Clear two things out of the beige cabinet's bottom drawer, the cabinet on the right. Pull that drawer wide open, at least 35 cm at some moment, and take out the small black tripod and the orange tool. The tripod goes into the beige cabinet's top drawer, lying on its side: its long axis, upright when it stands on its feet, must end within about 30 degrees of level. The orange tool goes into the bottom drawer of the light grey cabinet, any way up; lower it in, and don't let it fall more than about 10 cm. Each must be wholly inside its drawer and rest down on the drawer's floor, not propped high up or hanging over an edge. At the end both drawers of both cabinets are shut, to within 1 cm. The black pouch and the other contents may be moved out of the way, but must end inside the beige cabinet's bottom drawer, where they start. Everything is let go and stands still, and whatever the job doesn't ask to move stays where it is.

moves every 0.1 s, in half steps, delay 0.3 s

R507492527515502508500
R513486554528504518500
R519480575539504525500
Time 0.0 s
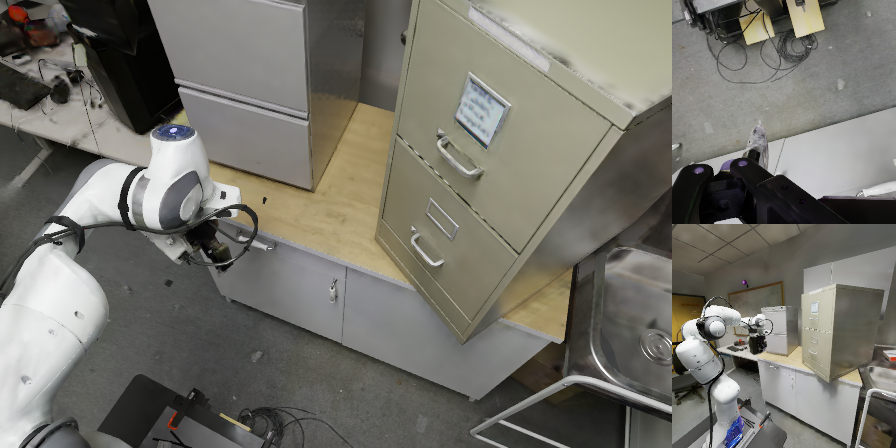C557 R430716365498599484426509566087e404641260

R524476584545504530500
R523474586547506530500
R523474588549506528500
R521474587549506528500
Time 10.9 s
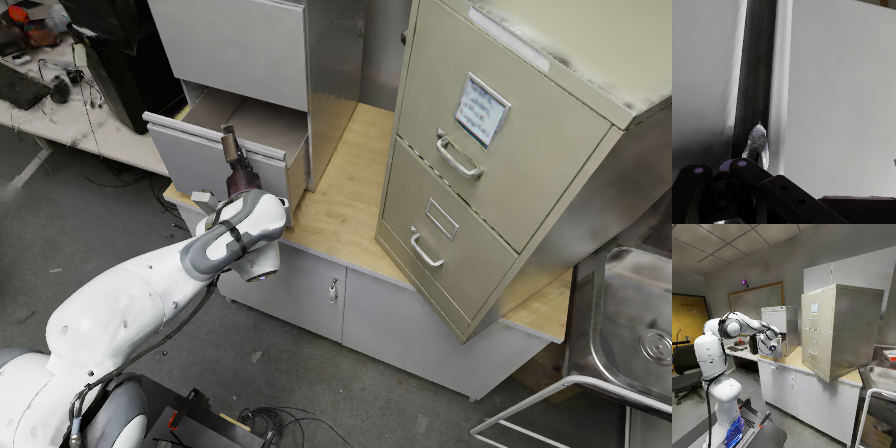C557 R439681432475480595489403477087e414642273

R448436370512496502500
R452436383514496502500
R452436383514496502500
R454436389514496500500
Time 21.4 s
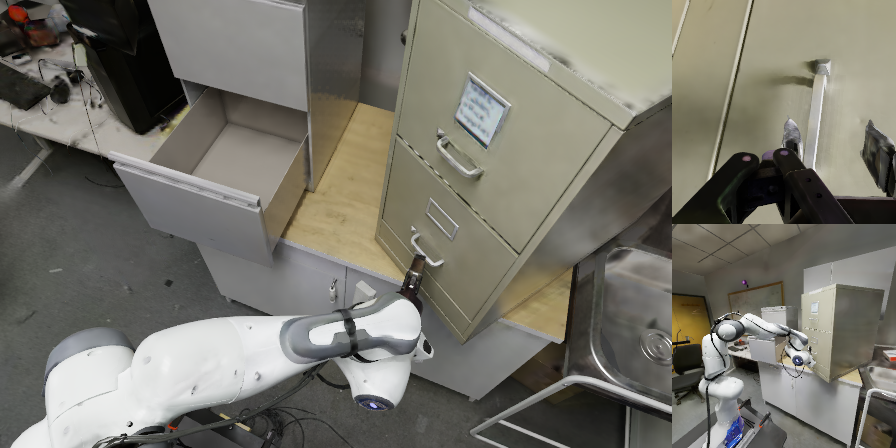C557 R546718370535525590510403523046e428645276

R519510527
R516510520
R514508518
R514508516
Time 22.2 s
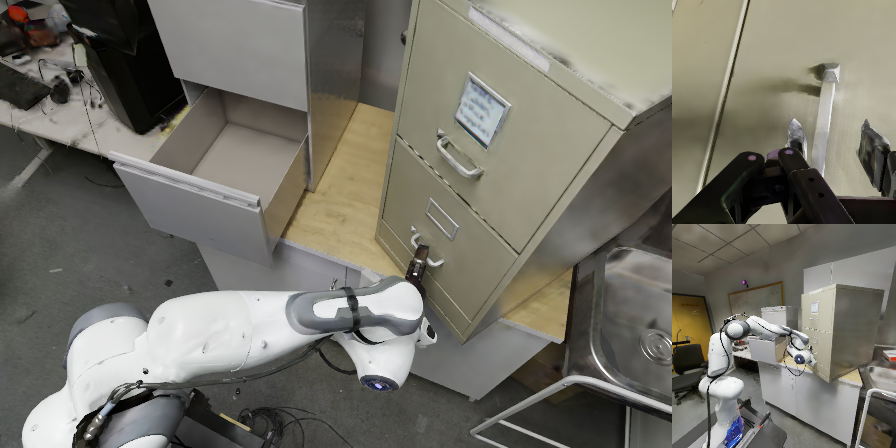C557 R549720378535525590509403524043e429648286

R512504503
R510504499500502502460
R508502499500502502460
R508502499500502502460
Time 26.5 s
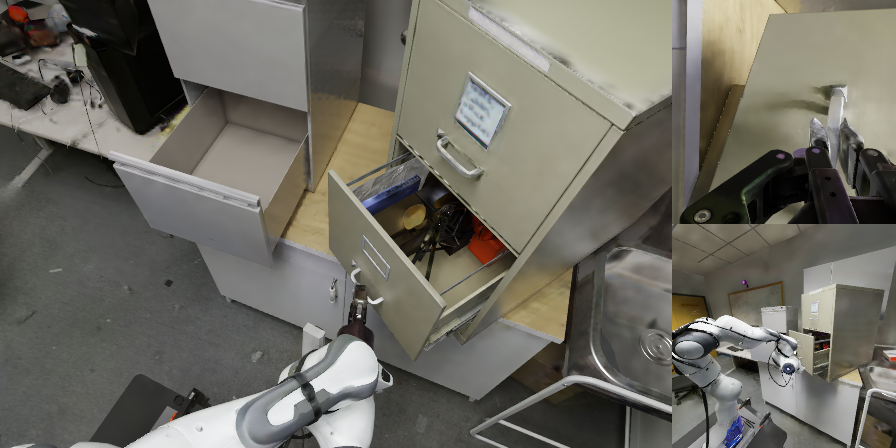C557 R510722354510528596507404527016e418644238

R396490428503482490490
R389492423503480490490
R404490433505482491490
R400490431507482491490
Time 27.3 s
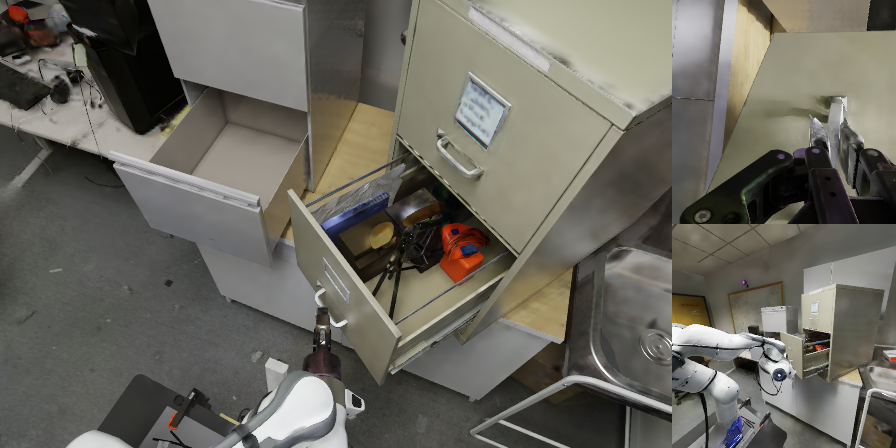C557 R490722341497528596503404528016e402651220

R415492441505486491490e392558460
R418492443503486492490
R428492450503486492490
R435492455503488490490
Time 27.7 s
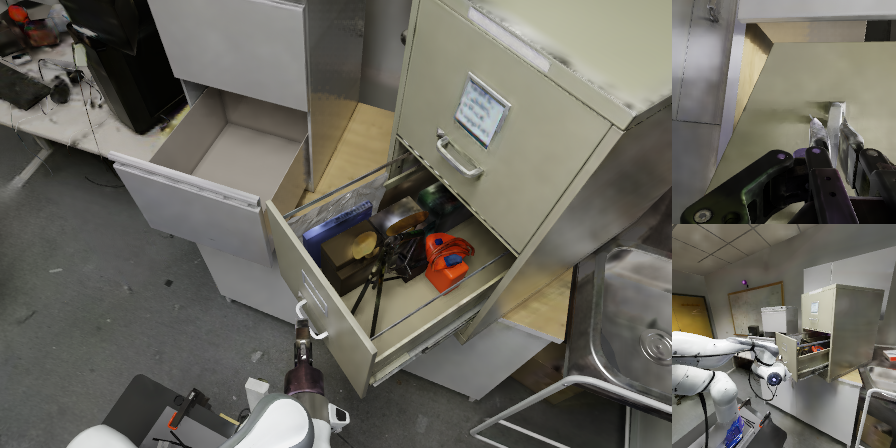C557 R480722334491527596502404527015e392656216

R443492460503490490490
R448492465501490490490
R454492468501490490490e432538493
R457492470501490490490e438532498
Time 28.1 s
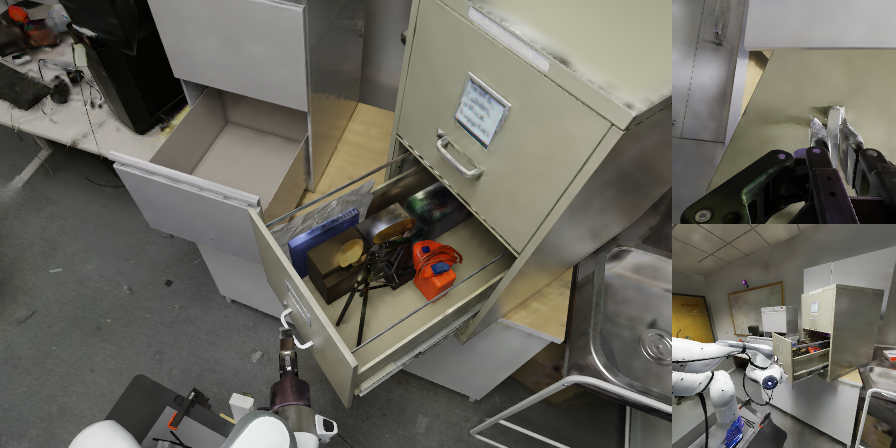C557 R473722329487526596501404526015e384659214

R461492473501492492490
R463492475501492492490
R463492475501492490490
R465492475501490490490
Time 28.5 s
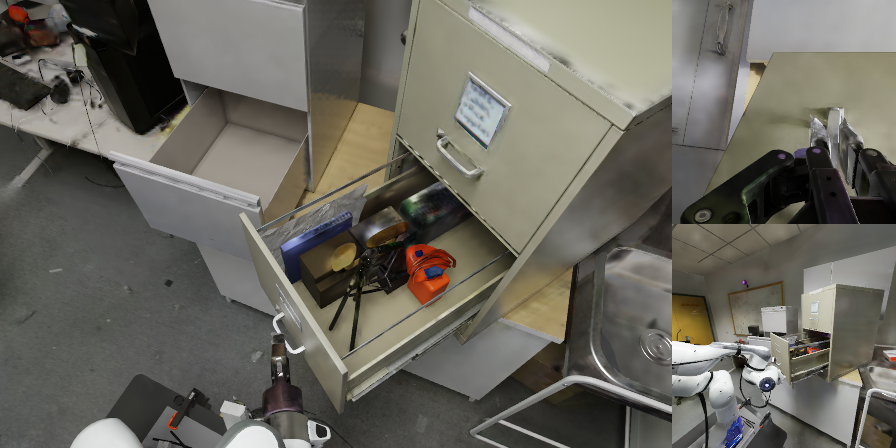C557 R469722327486526596500403526015e379661215

R469492478501492490490e456528498
R472492480501492492490e460524497
R474492483501494492490
R478492485501494492490
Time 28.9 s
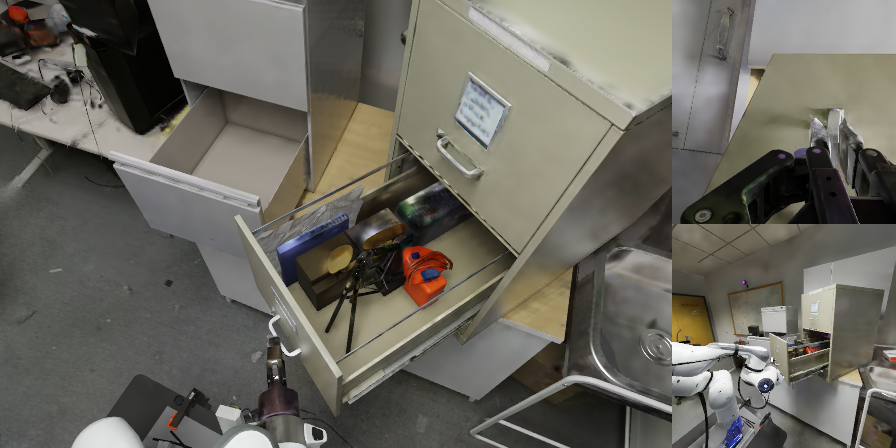C557 R467722326485526595500403526015e376662216

R478492485501494492490
R480492485501494492490
R480492485501494492490
R480492485501494492490
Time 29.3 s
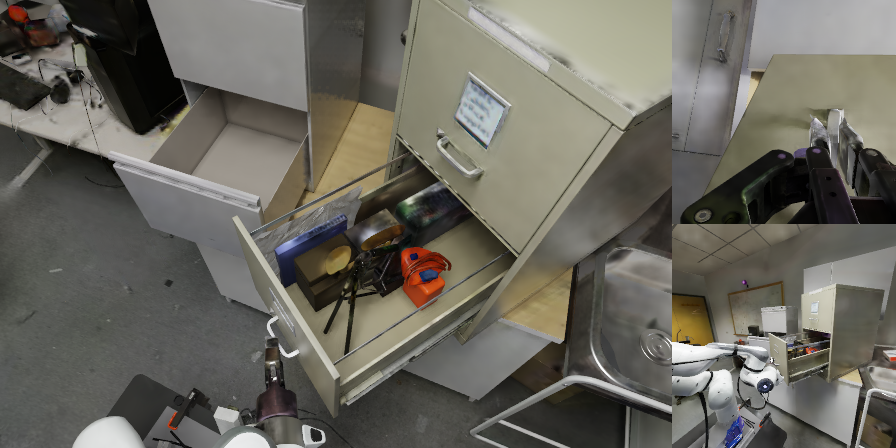C557 R467722325484526595500403526015e375662216

R475484461501494492540
R470478438499494490540
R474458422495492489540
R477442425491492489534
R483416445479486487531
R489400462470482484522e475514507
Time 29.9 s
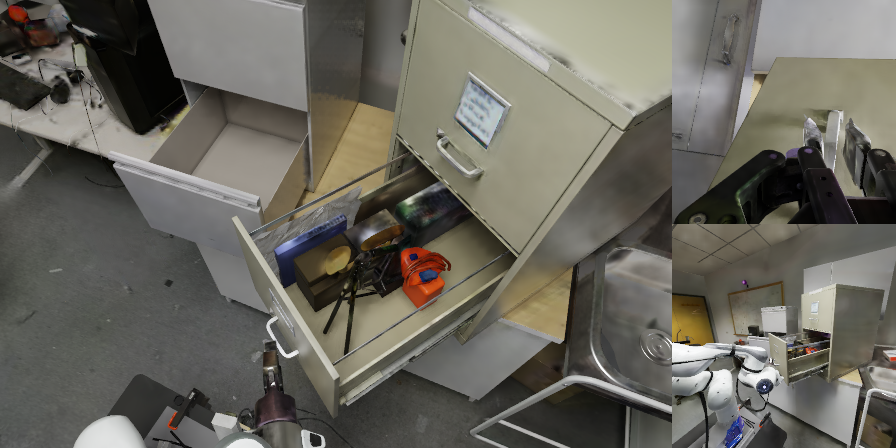C557 R466721321484527595498404527028e372663218

R493382479458480481519e499496510
R498374488450478480510
R499372494446480477512
R500372498444482477507
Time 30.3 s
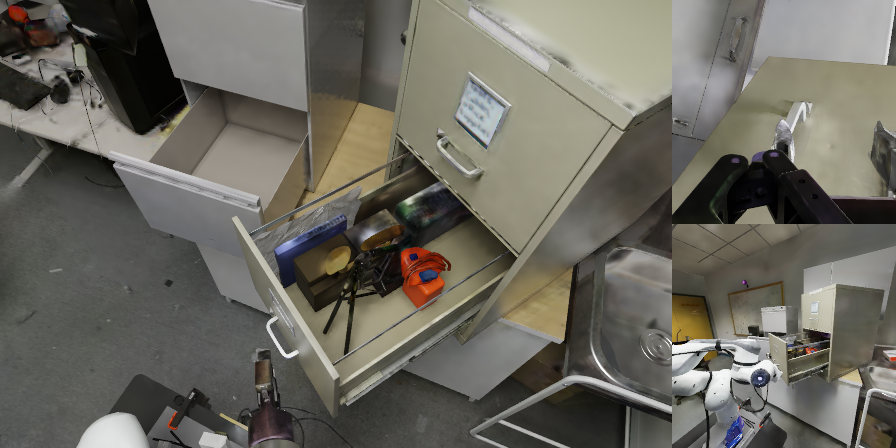C557 R466705312482537591490407536063e363667221

R503378504444482477511
R507382509444484477505
R514386514443486475511
R522388517443486475506
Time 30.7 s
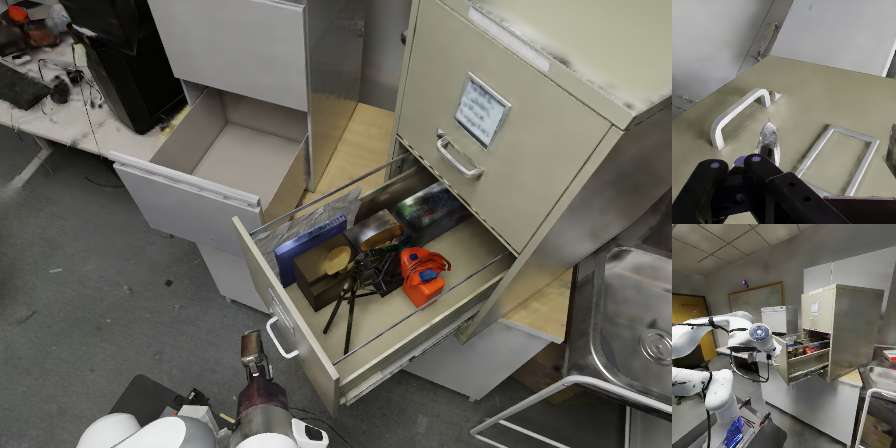C557 R466685312483561578476421556076e365664224

R535394527443488475506
R546400534445488475500
R567412547445488473500
R582420557445488473500
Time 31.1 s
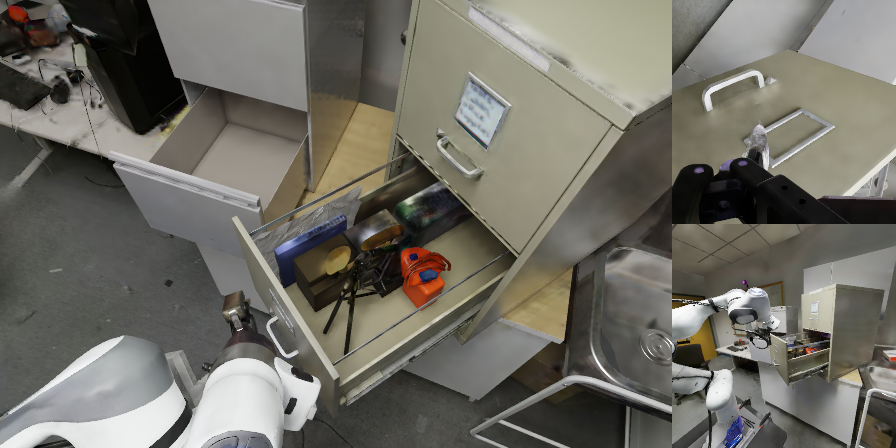C557 R466667315490580559463442573087e372656230

R589436560451488476500
R591448562454490478500
R586458555460492481500
R564468536471494486500
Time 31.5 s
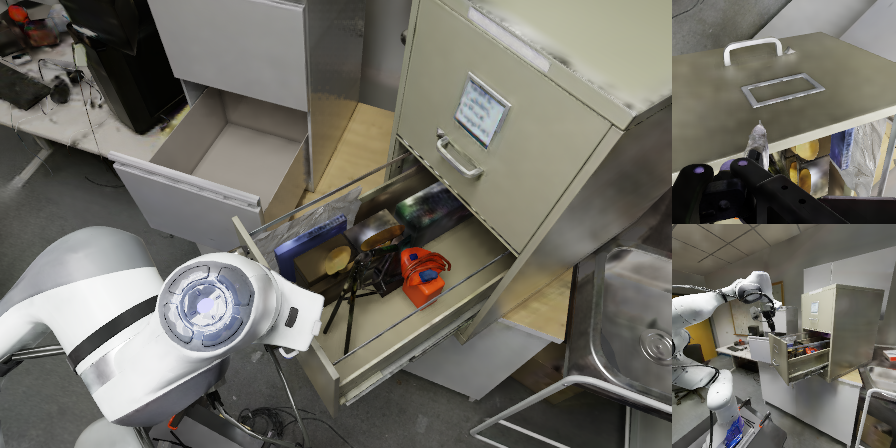C557 R474656323500593537453467582087e385647240

R553470529475494489500
R544472520479494489500
R540472517479496489500
R534476516481496490500
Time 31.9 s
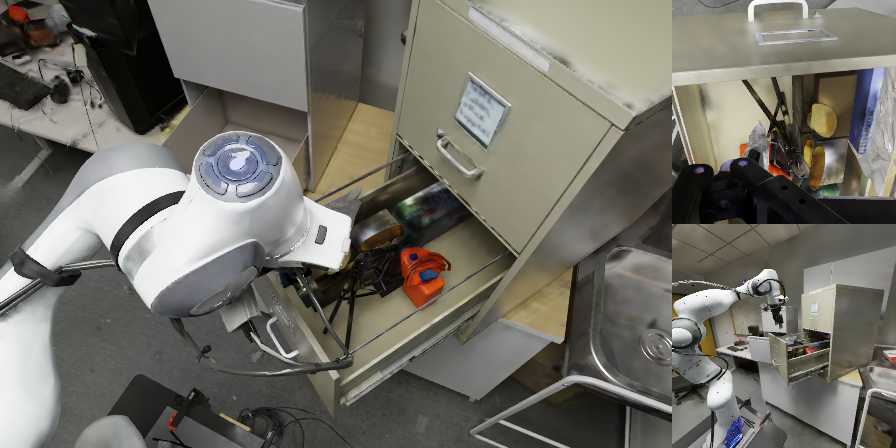C557 R485653332506597523449483584087e397642251

R528478516485496490500
R523482511487496492500
R519482506489498493500
R518484504489498493500
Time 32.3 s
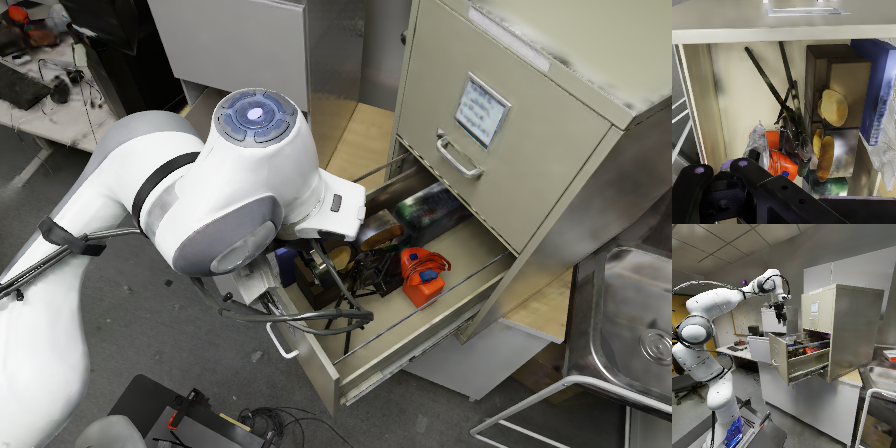C557 R489651335509598517447490584087e403641256

R515484506489498493500
R515486506489498493500
R513486506491498493500
R510488501491498493500
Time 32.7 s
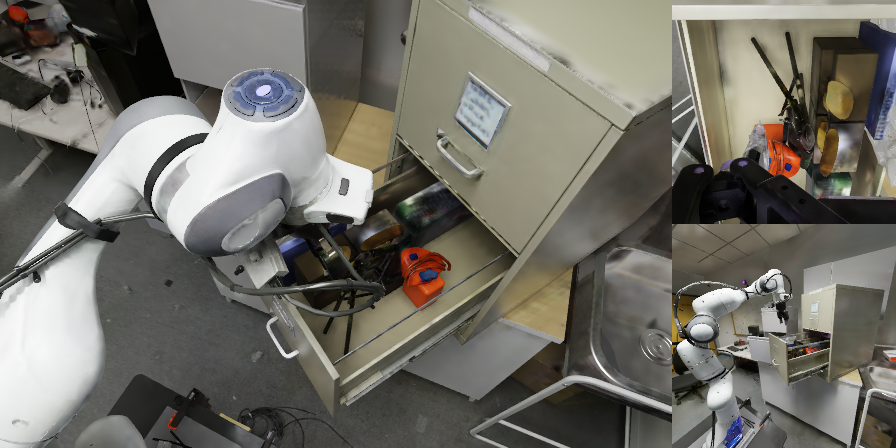C557 R492650337511598513446495584087e407641260

R504488497493498495500
R501488494495498495500
R499488494495498495500
R499490492495498495500
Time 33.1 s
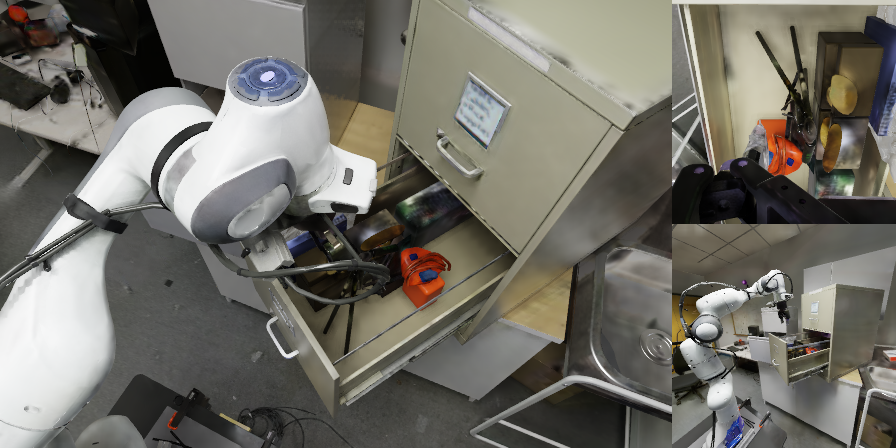C557 R494650338513599511446497584087e409641262

R499492494
R501496496
hold
R504500499
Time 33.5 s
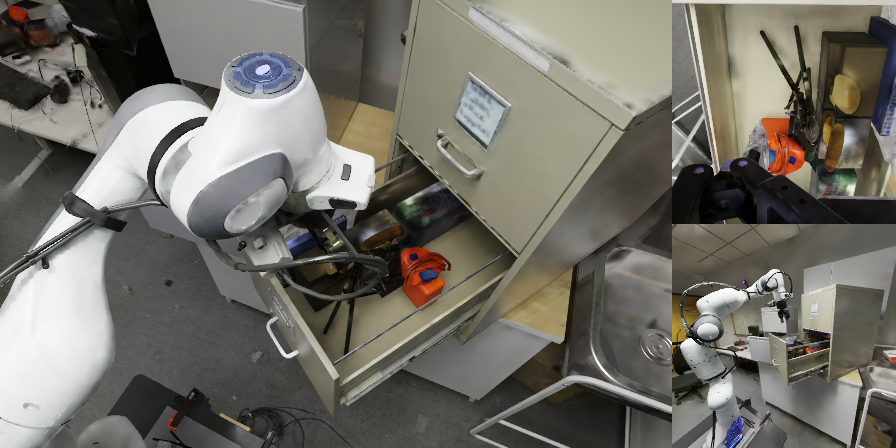C557 R494648338514599510445500584087e410641262

hold
hold
hold
hold
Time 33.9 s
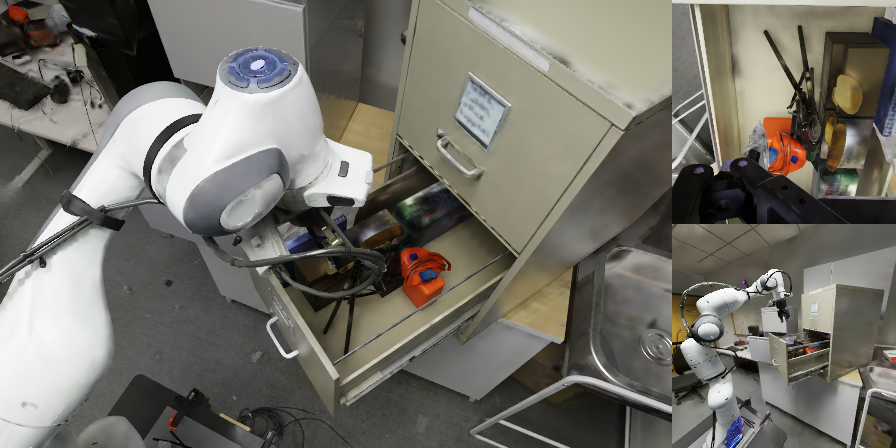C557 R494648338515599509445500584087e410641262

hold
R513524512498500504500
R525546525495502507500
R540568537495502511500
R536562535495502509500
R541566540495504509500
R543564544497506508500
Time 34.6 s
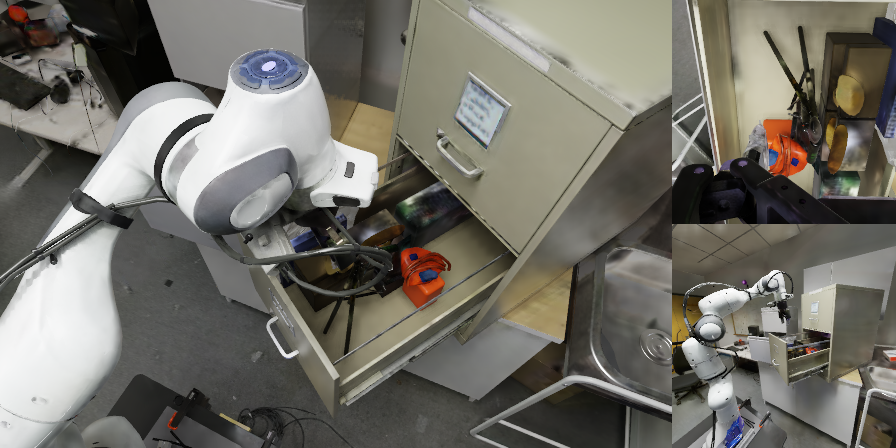C557 R496652339512599507445501584087e413641264

R545562546497506508500
R539550541499506506500
R537544539499506504500
R532536534501506504500
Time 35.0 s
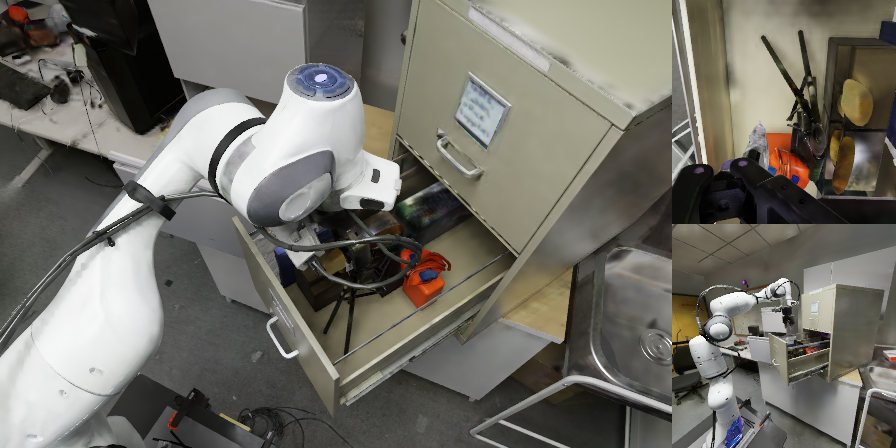C557 R501661343506600503446501584087e418642268

R528530532502506502500
R525524529
R523520527502504500500
R519516523
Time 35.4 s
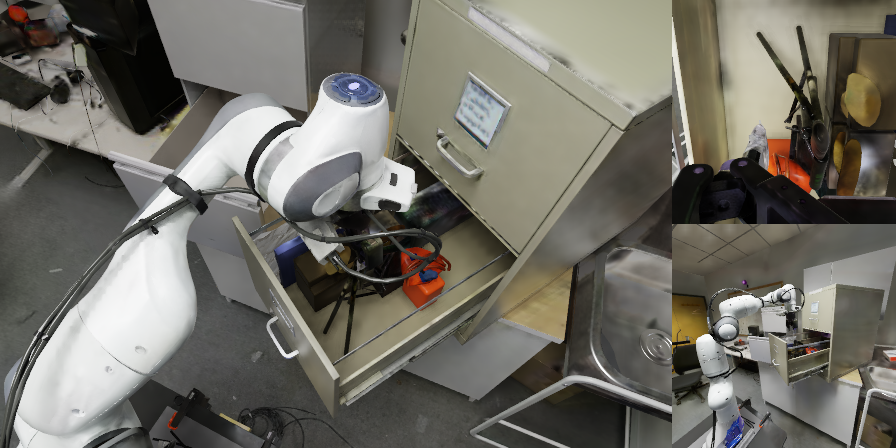C557 R505669347502600500446501584087e423643272

R518512520504504501500
R518512518504506501500
R516512518504506501500
R516512518504506501500
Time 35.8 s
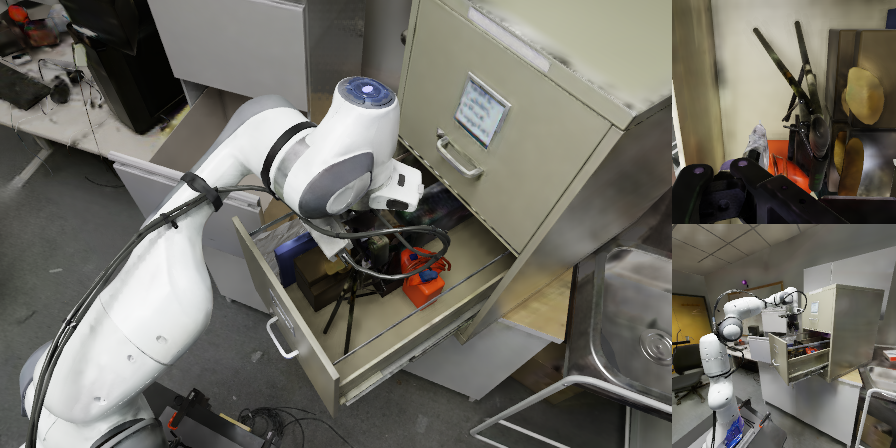C557 R507673350500600499447501585087e426644275

R514510518
R512506516
R508502513
R507498511
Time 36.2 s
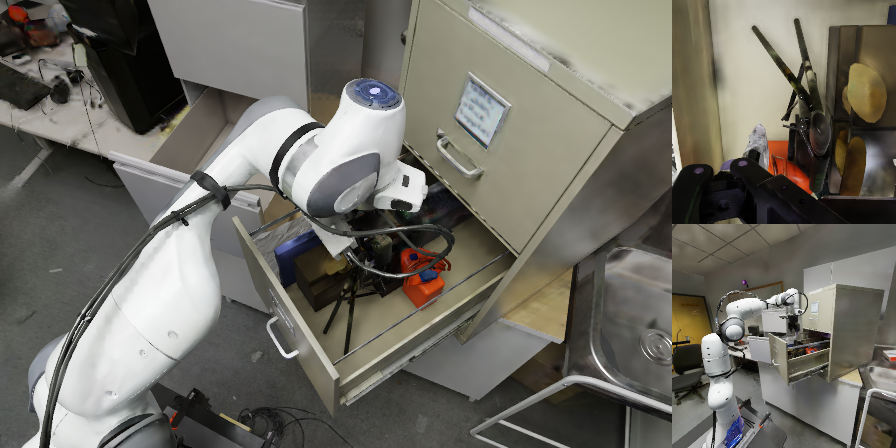C557 R509675351499600498447502585087e428645276

R507498511504504499500
R505498509
R503500506
R501502506
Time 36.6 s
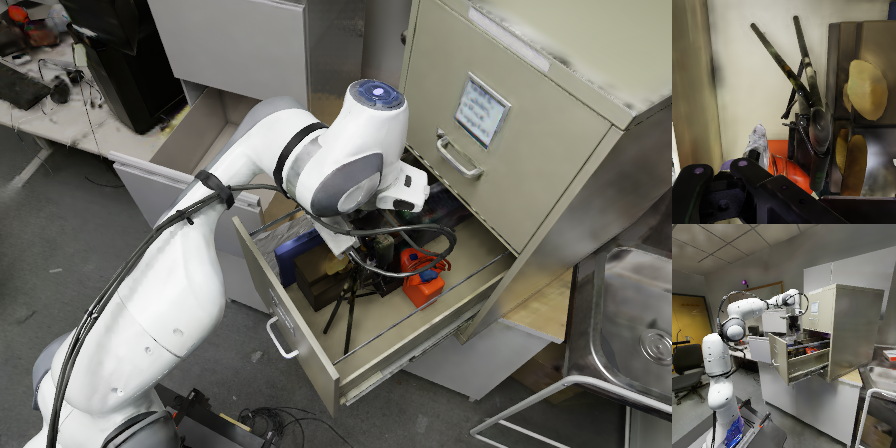C557 R510675352500600498448501585087e428645277

R499502504
hold
hold
hold
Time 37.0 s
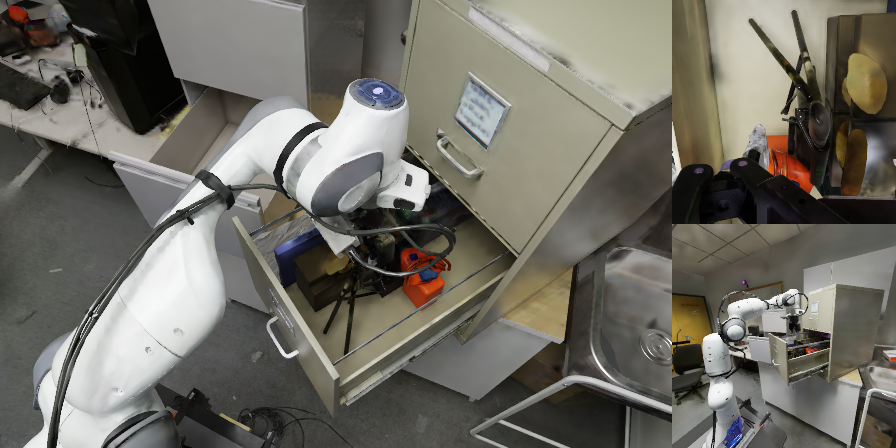C557 R510675352500600499449501586087e428645277

hold
hold
hold
hold
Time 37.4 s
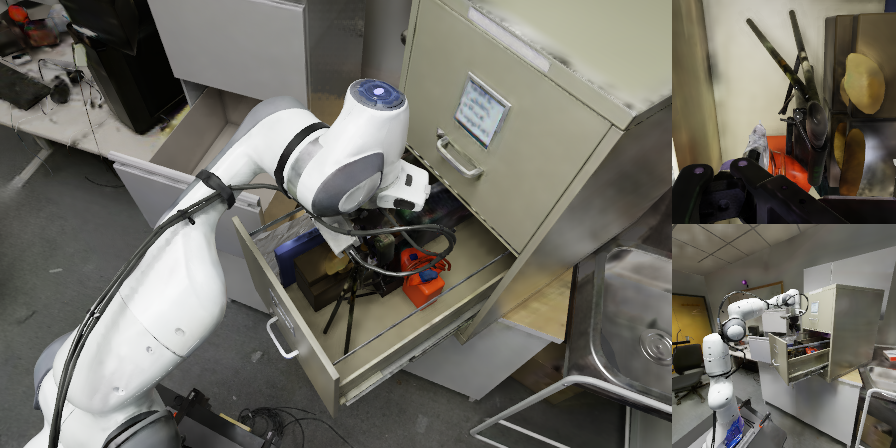C557 R510675353500600499449501586087e428645277

R504524501492500513484
R508544503487502523484
R510546503487502525485
R512550503487502523490
R510544501488500519495
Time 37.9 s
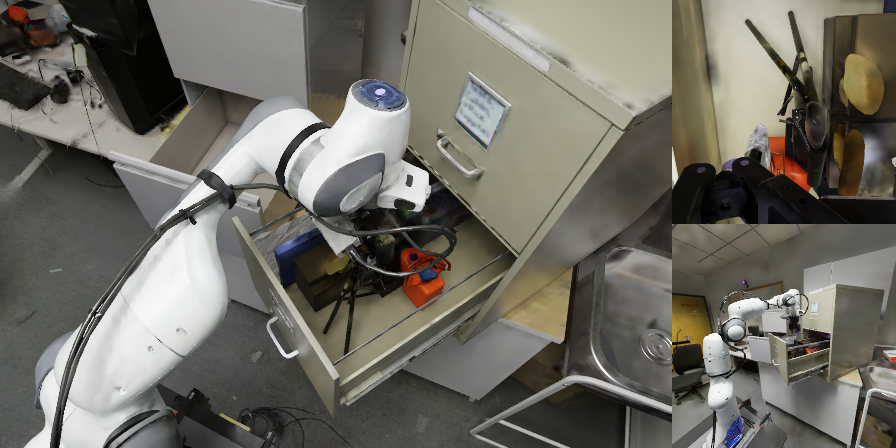C557 R510676353498600499449500586080e430645278

R502534498490500515495
R497522496493500511500
R493516493495500507500
R491512491497500506500
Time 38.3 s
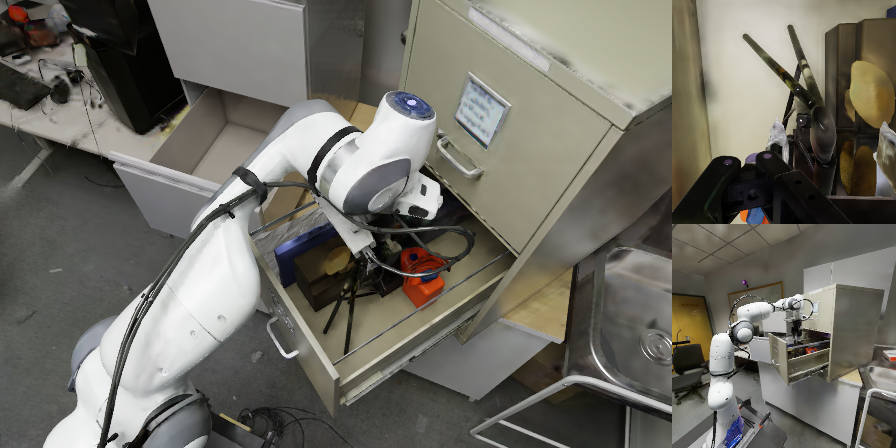C557 R512686354487599492450500586065e437649283

R489512489497500506500
R487516488
R488516486
R488518486
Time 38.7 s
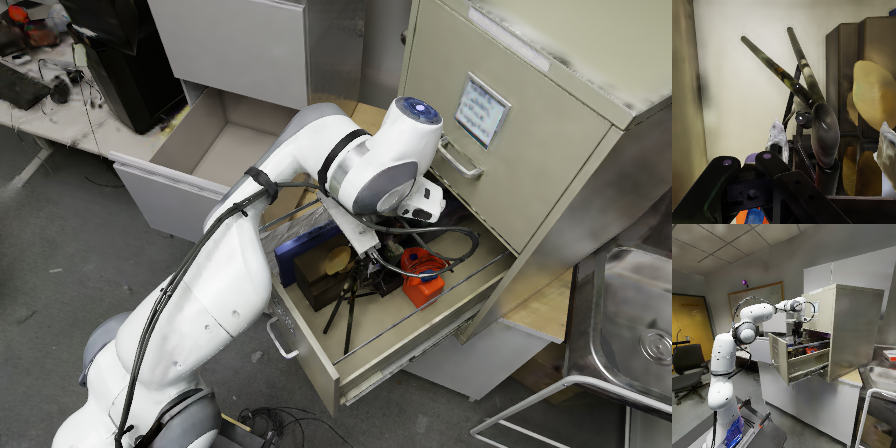C557 R512688355485599492450500586065e439650285

R489518489
R489514489
R491510489
R491508491500500500460
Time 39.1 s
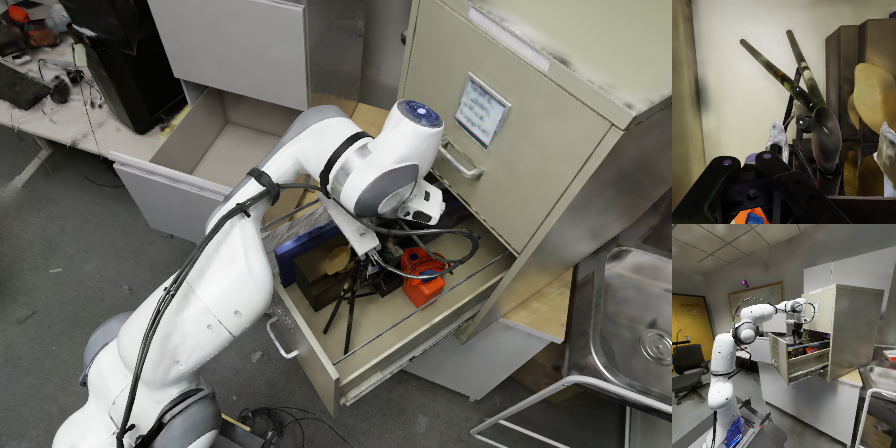C557 R512690354484598491450500586065e439651285

R493506491500500500460
R491504491500500500460
R491504491500500500460
R491502491500500500460
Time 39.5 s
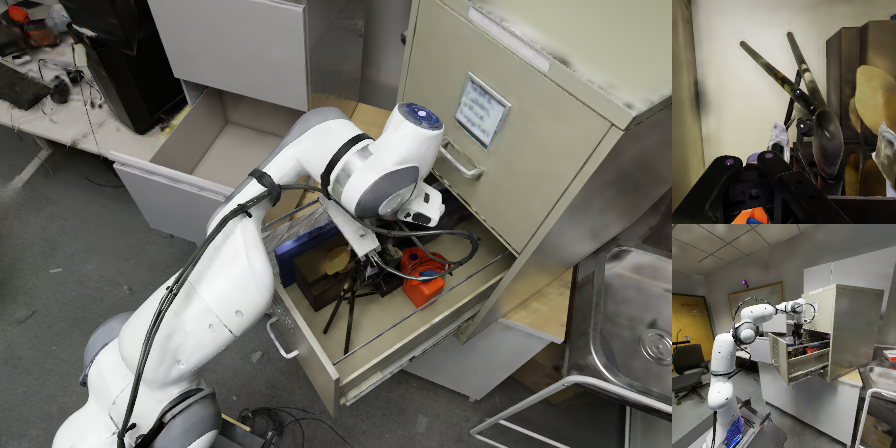C557 R512691354483598490450500586054e439650285

R493500491500500500464
R493500491500500500467
R495500493500500500467
R496500498500500500467
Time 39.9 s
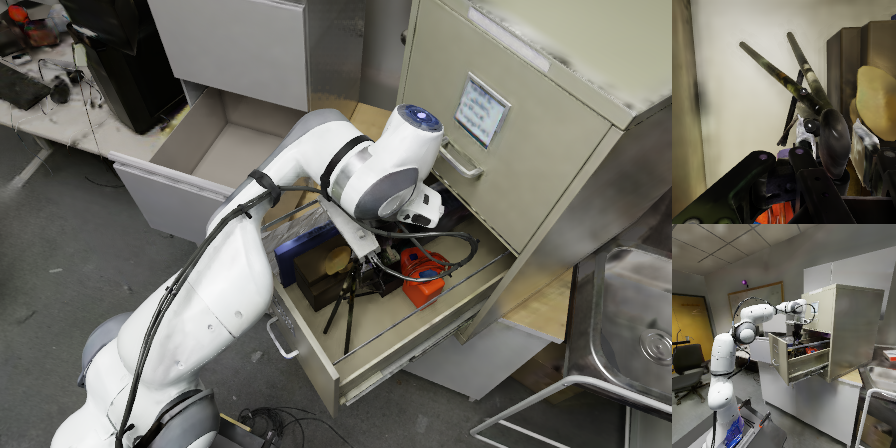C557 R511691354483598490450500587033e438650284

hold
hold
hold
hold
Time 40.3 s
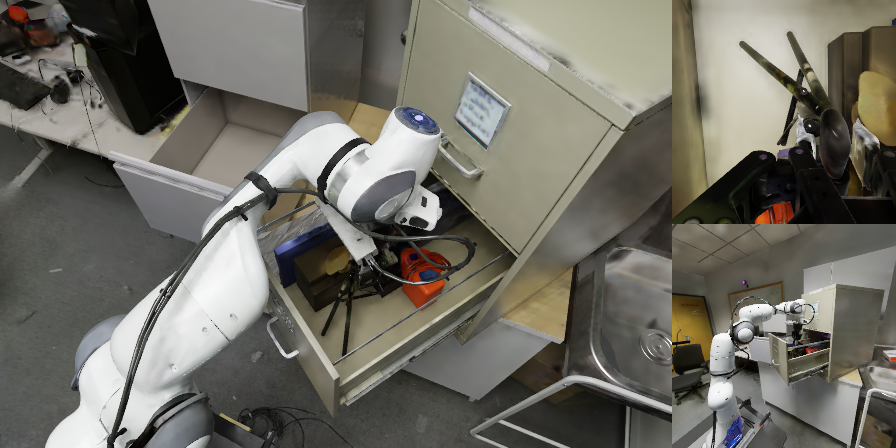C557 R511691353483598490450500587033e437649283

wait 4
R500450500501500496490
R498402500501500492490
R488358497505502478490
R481332494508504465490
R473332491510506453490
R464340481511506447490
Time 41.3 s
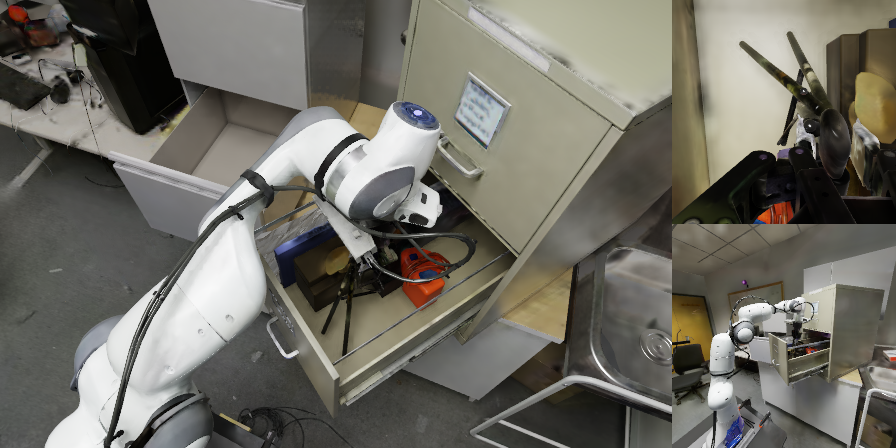C557 R510683353486599493450499587033e435648282

R462352481515502445490
R462366479517496444490
R463384477517490446490
R463398475515484445490
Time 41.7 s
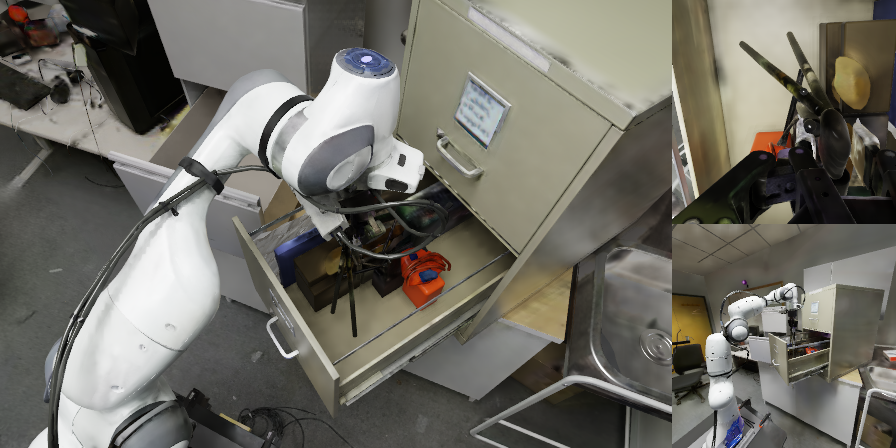C557 R505659353508600501451503587033e427645277

R465414473513476447490
R467424472512470449490
R474436468510464451490
R478442467508462453490
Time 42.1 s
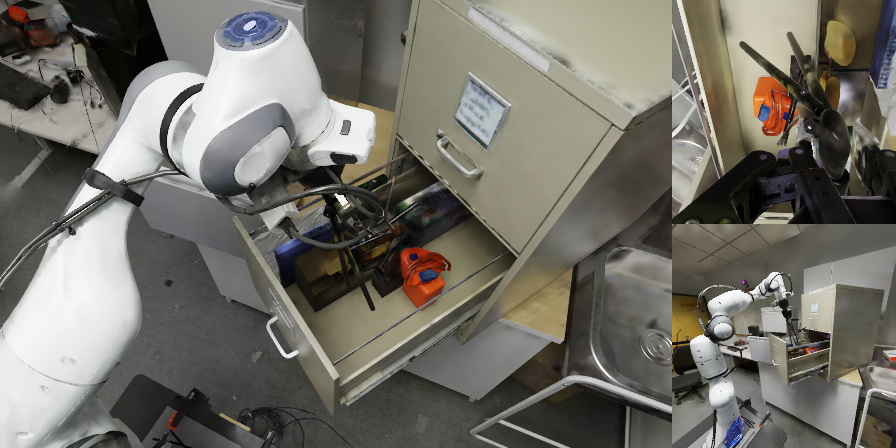C557 R500643352529595512448505585033e415641268

R482448469508458455490
R485452472508456457490
R487454478507454459490
R486456486507452461490
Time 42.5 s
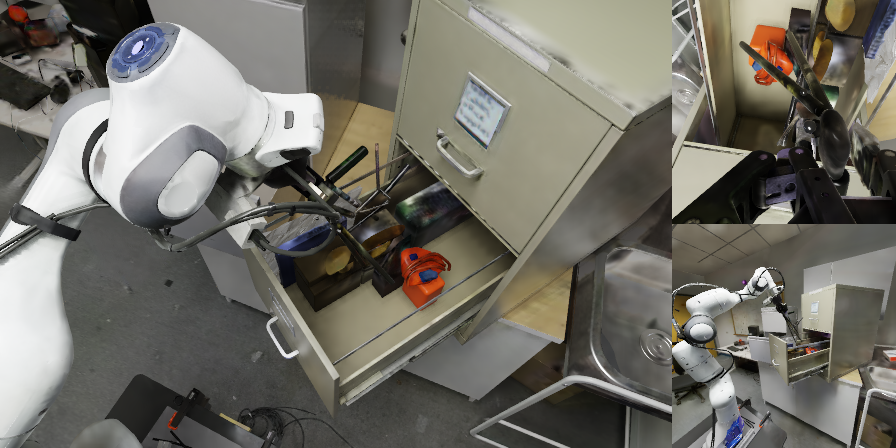C557 R494632350546584528434511575033e401641254

R484458496507450463490
R483458504508448465490
R484458512508446467490
R486456518508444469490
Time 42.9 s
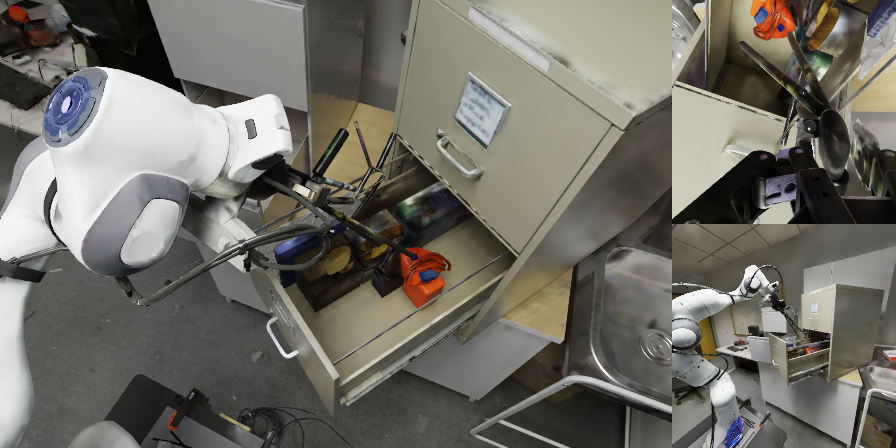C557 R492626348552575540424520562033e395643244

R487456527506444470490
R486456532506444470490
R489458541506442470490
R490458549506442470490
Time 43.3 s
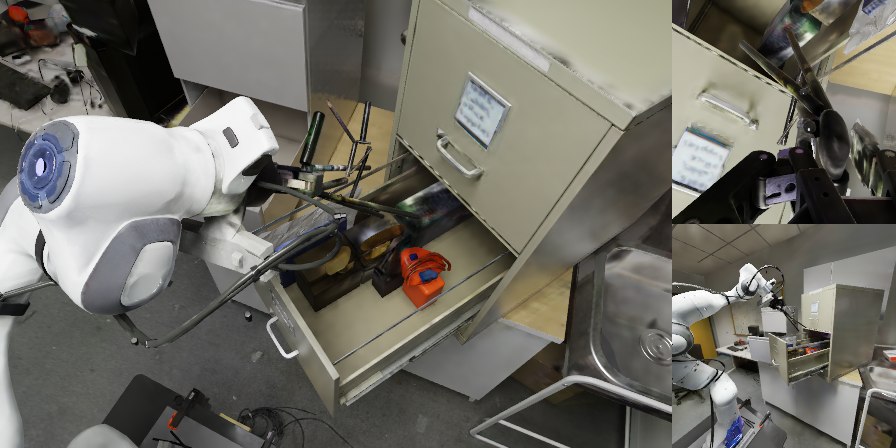C557 R489621350550566555414530542033e394646236

R491462557504442472490
R492462563502442472490
R492464578500444472490
R495460588500444470490
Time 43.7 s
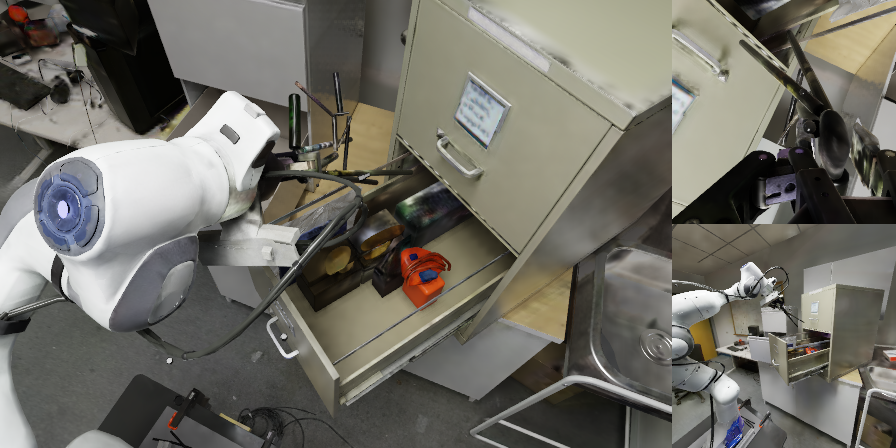C557 R487617355539559571410540516033e400646232

R497456602498444469490
R498456611496446469490
R497458617494448469490
R493462618490452468490
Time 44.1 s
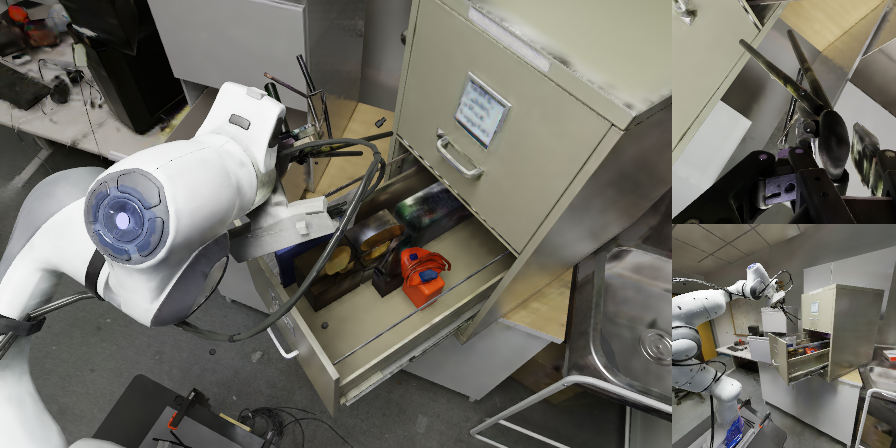C557 R484617363526557578413548493033e406645233

R494464596491462473490
R492466594489466472490
R488468595488466470490
R489470589489468472490
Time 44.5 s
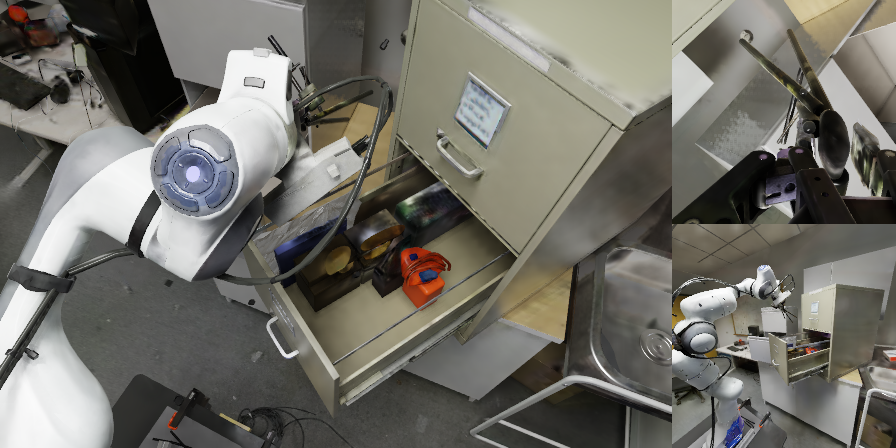C557 R482615379511557581425558469033e415643244

R486476597488470470490
R485482603486470468490
R483486599486474468490
R483494601482474465490
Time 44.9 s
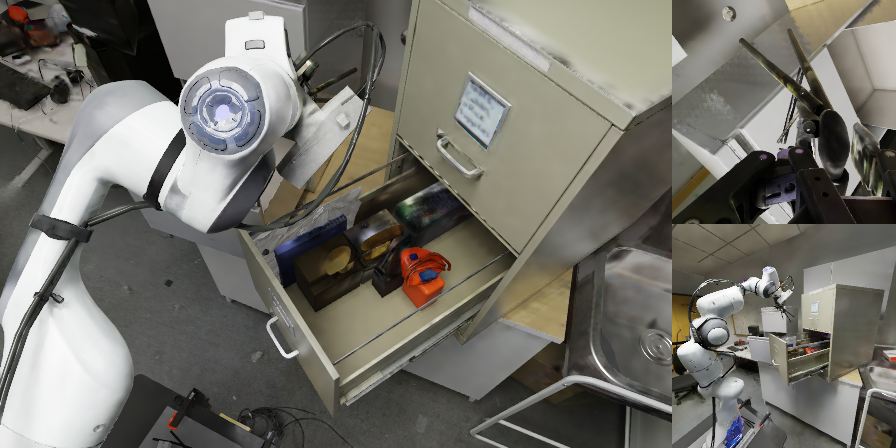C557 R480615388505560580435562457033e418641255

R483504603480474463490
R484504591482478465490
R491518588480478463490
R497532584479476461490
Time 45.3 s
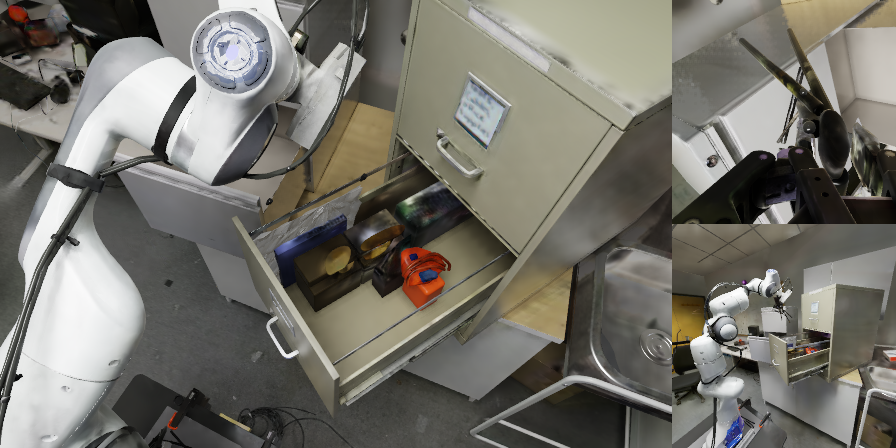C557 R476617402502567574451565442033e420642271

R501528569480480465490
R513540560480478465490
R519550555478478465490
R520546547480478467490
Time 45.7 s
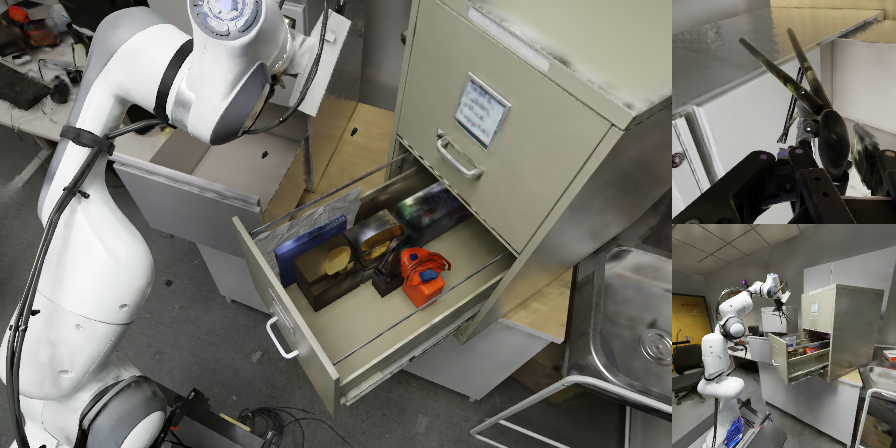C557 R474623411503573568465565432033e421645284

R525554543480478469490
R529562540480478469490
R532564536480478469490
R538568533478478469490
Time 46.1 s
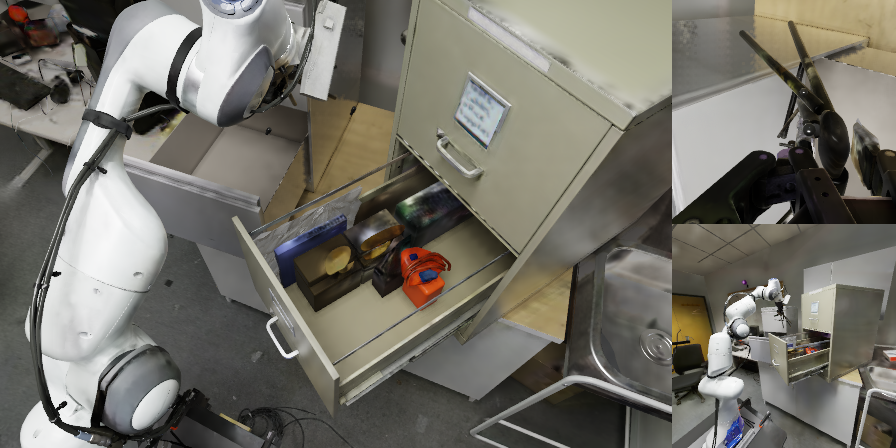C557 R476633418506580560482560422033e423650294

R543570530478478467490
R547570528478478467490
R537550523483482474490
R537550523485482474490
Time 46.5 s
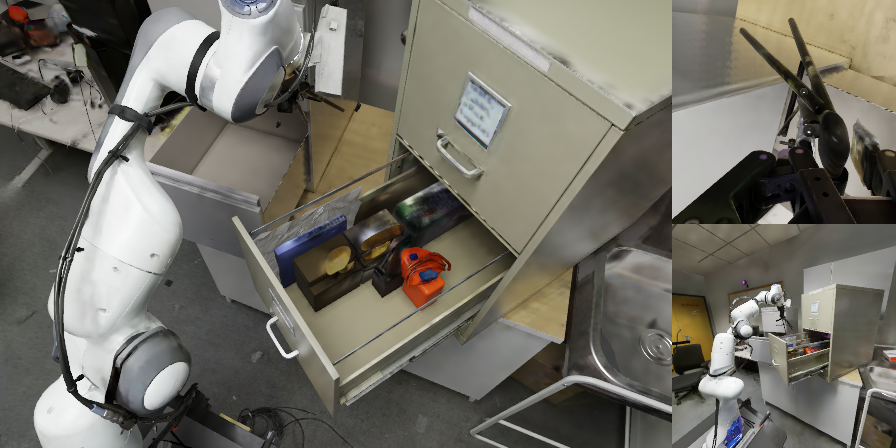C557 R480644422508584554495554416033e424653300

R539552525485482474490
R545560528483480472490
R539550527487482474490
R541556529487482474490
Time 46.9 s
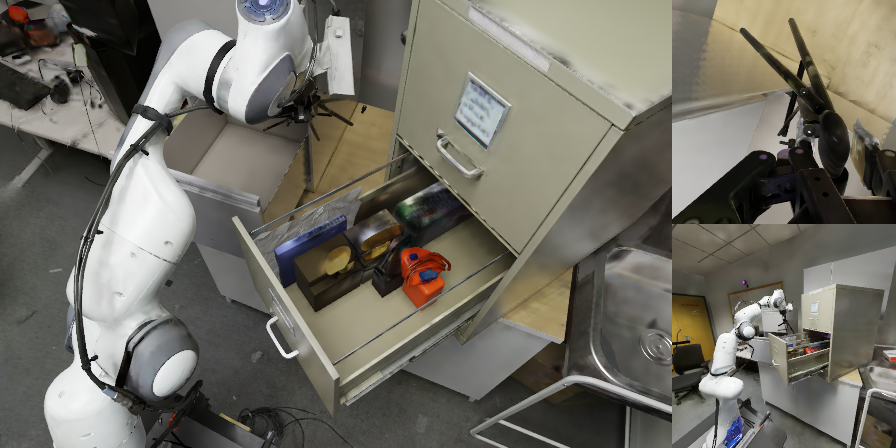C557 R486656425511588546509545411033e426656305

R541562529485482474490
R541570529483480474490
R533556524487484478490
R531562522487484478490
